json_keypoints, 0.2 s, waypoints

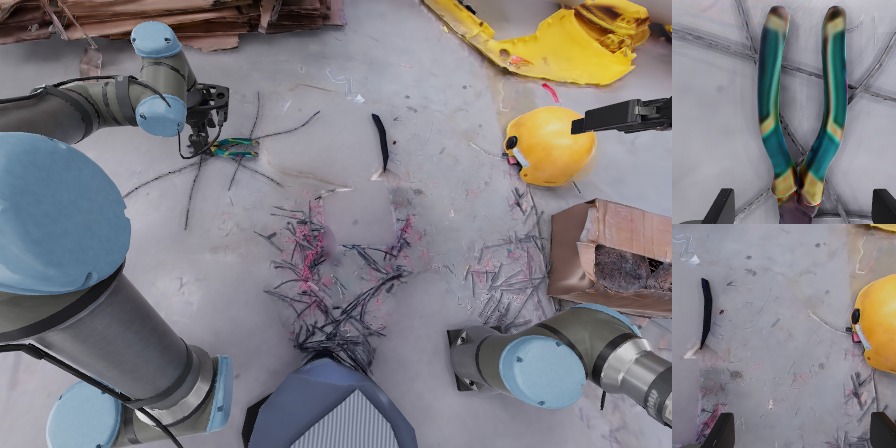R 371 -443 408, 44 -1 -90, -1 -100 0, 87. L 620 288 51, 0 0 -100, -100 2 0, 88. Camera 115 17 758, 32 -8 -94, -8 -100 6
{"right": {"points": [317.3, -442.2, 516.0, 371.2, -389.5, 408.4, 369.9, -496.6, 408.6]}, "left": {"points": [619.9, 287.6, 170.7, 566.3, 289.3, 50.6, 673.9, 286.8, 50.8]}}

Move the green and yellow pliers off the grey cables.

{"left": {"points": [620.0, 287.5, 168.0, 566.4, 289.3, 47.9, 673.9, 286.8, 48.0]}}
